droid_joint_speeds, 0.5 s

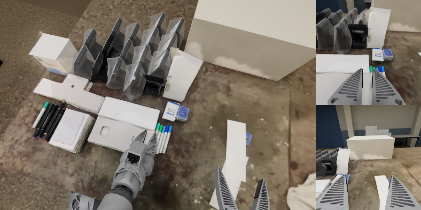R joints -145 -6 38 -160 47 -20 -15, 329 -458 224, 87 -32 -37, -36 -93 -5, 119. L joints 62 -8 47 -111 -45 62 59, 487 -209 101, 69 -32 -65, -38 -92 5, 27. Camera 386 -205 710, 34 -7 -94, -8 -100 5

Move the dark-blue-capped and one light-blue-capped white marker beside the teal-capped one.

[0.00, 0.00, 0.00, 0.00, 0.00, 0.00, 0.00, 0.01, 0.12, -0.20, 0.12, 0.27, 0.38, -0.16, -0.14, 0.76]
